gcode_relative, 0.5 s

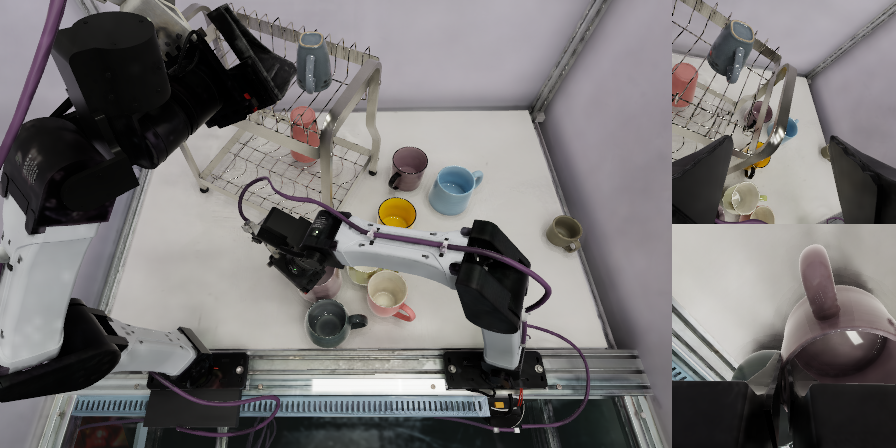R 159 91 94, 13 36 -92, 80 -58 -11, 4. L 269 102 530, 91 -38 -17, -23 -80 55, 78. Camera -126 2 848, 50 2 -87, 0 -100 -2

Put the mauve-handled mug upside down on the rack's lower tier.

T1 G91 G1 X-1.5 Y-3.5 Z56.6 A14.2 B-1.0 C-3.7 S0.0
T2 G91 G1 X-3.0 Y-2.4 Z-5.1 A-1.5 B0.4 C-0.4 S78.9
